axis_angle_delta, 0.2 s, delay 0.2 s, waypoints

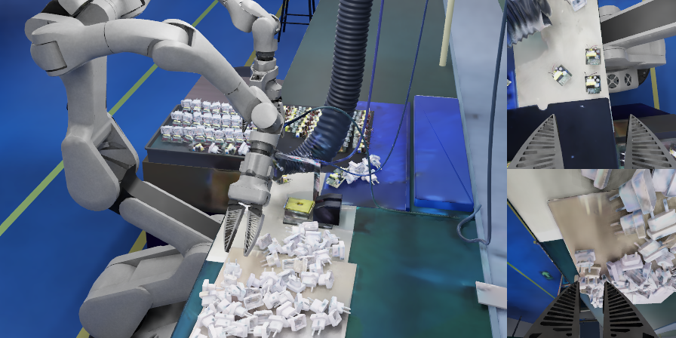R 503 -340 83, -10 -66 -75, 98 -18 2, 42. L 453 264 114, 0 -9 -100, -99 11 -1, 119. Camera 820 -1704 1066, -17 86 -48, 98 20 0

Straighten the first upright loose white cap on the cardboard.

right position: 0.3 -1.7 -0.8; rotation: 0.59 -0.08 -0.80 7.5; gripper: 4.3
left position: 0.0 0.0 0.1; rotation: 0.52 0.10 0.85 0.5; gripper: 12.0
